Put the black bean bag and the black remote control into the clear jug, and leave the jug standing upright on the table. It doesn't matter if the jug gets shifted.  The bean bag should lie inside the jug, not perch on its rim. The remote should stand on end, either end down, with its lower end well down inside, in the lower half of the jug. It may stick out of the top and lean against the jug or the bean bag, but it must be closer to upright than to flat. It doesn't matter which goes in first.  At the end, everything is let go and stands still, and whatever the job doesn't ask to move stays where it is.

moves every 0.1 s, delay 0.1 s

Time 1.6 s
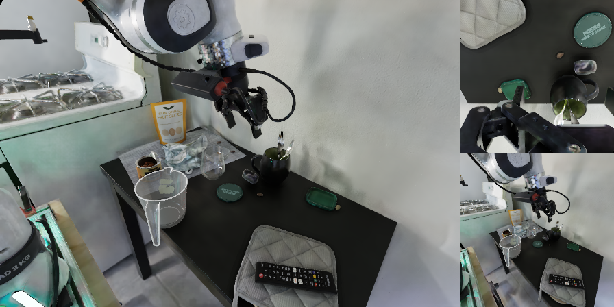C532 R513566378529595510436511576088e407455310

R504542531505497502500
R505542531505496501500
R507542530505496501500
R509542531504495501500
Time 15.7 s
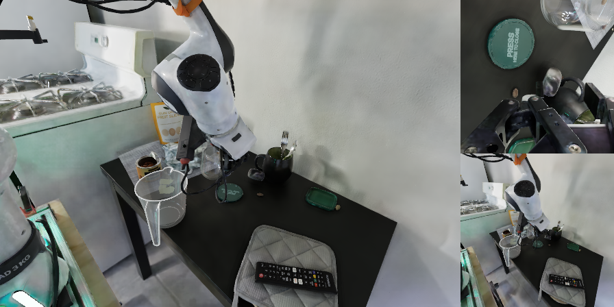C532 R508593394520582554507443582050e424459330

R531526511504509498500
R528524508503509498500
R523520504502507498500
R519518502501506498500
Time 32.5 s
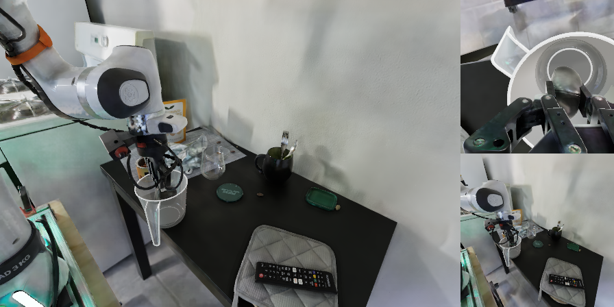C532 R460606367509598485443518581028e410455311

R501516500
R501515500
R501514500
R501513500
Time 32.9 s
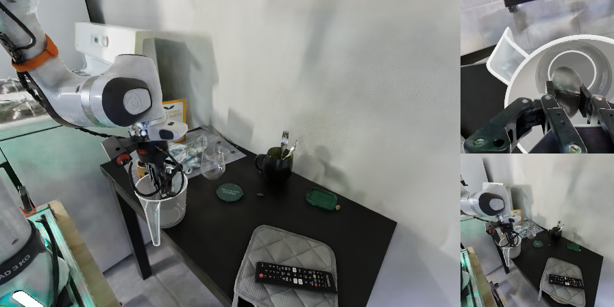C532 R460610366509598485443518580028e413455315

R501511501
R501510501
R501507502
R501506502
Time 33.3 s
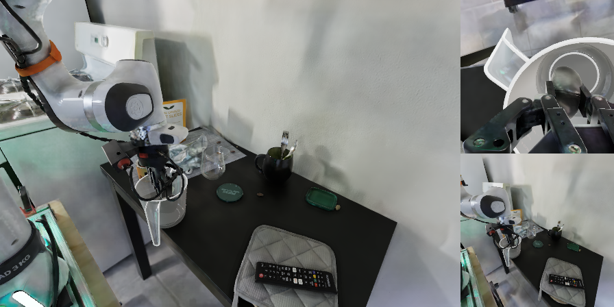C532 R460612365509598484443518580028e414455318

R501504503
R501504503
R500504503502500499514
R500504502502500499511
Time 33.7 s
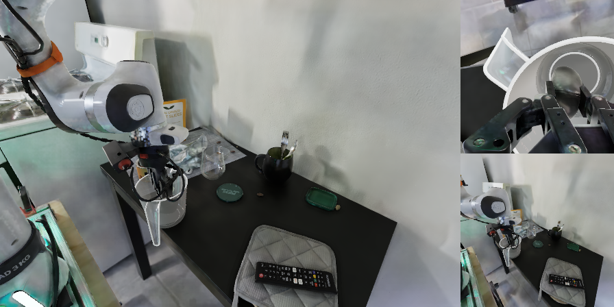C532 R460612366509598485443518580028e415455318

R500504501501500499511
R499503500
R498502499
hold
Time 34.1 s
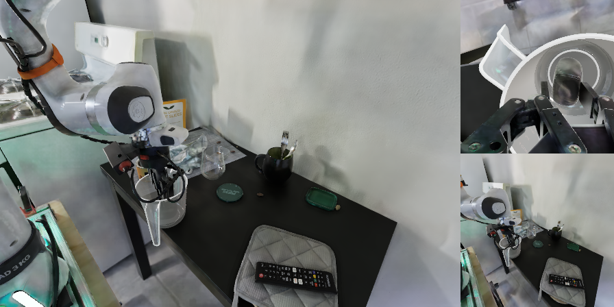C532 R461613366510598486444518581040e415456320

hold
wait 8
R499489502
R498479503
R497461505
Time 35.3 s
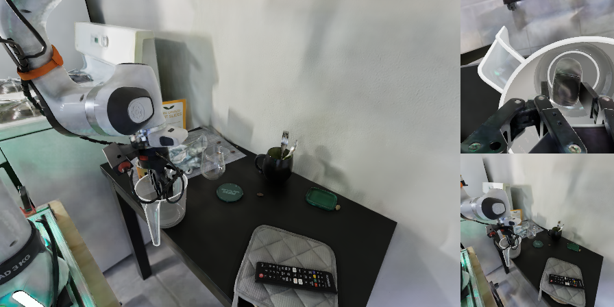C532 R460613366511598486444518581040e414455318

R494446505
R497432502501503500500
R501423498503505500500
R512438488504508499507
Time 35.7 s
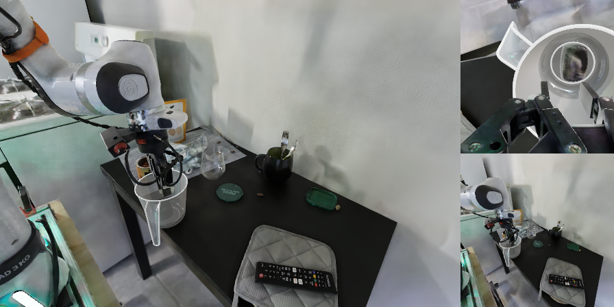C532 R462600367512598485447519582040e406455307

R521456481505509500507
R527474475505510500505
R531489471504511501506
R534497469503511501507
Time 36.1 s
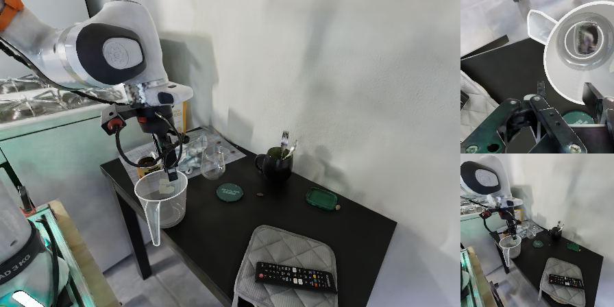C532 R469587363515598489457517589047e396457294

R537501470503510500505
R528501481503506500500
R530502482503506499506
R534503481503507499506
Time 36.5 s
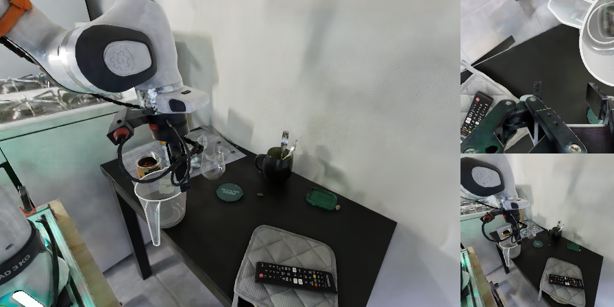C532 R478586354515598491468514594054e394458293

R540504477503509498505
R533504482502507499500
R535504481501507500507
R538504481502508499507
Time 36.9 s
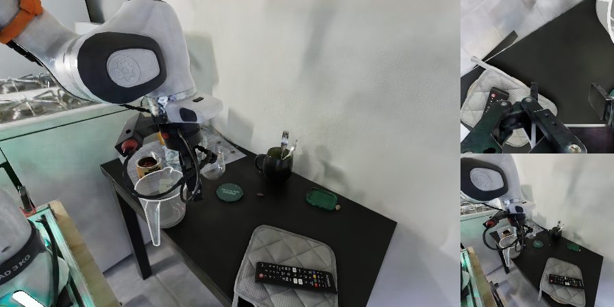C532 R487586348517598493477511597060e396457295

R544504477502509499506
R536505481501507499500
R537508480501507499505
R539511479501507499505
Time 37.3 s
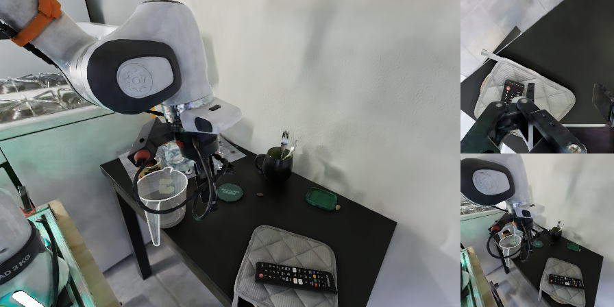C532 R496587342519598494487508599067e400456298

R544513476502509499500
R535512480501507499500
R536517480501507499500
R537521480501507499500
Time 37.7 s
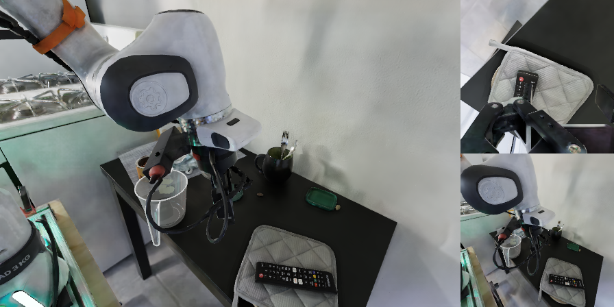C532 R505589336521598496496505600072e406455302

R541524477502509499500
R534520482501507500500
R532523484500507500500
R529523486500505500500
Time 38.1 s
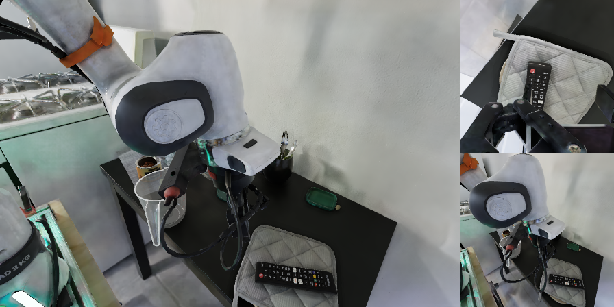C532 R513593331523597497504502600072e415455307

R528523487501505500500
R526522487501504500500
R523519488500503500500
R520516491499502500500
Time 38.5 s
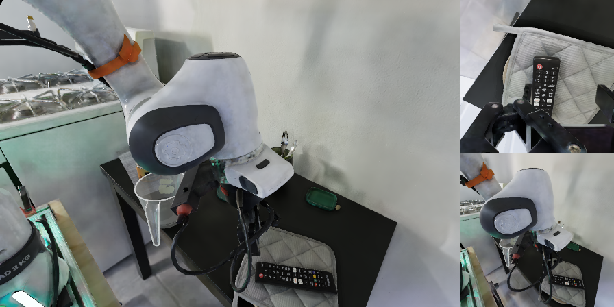C532 R518599327523597497511500599072e424457312

R518514493499502500500
R516512494
R515511494
R514511495499501500500
